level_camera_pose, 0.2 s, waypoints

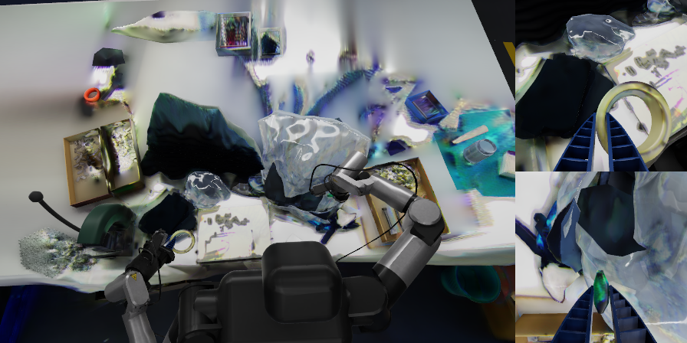R 309 1199 360, 3 100 1, -21 0 98, 19. L -361 1198 172, 28 71 64, 92 0 -40, 13. Camera 1328, -1 93 36, 100 1 0
R577800340503600501479500598019 L410799293528571564592500460013

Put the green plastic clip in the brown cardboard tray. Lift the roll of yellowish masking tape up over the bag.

R595800341506600501481500598000 L424798300538571559584500446000
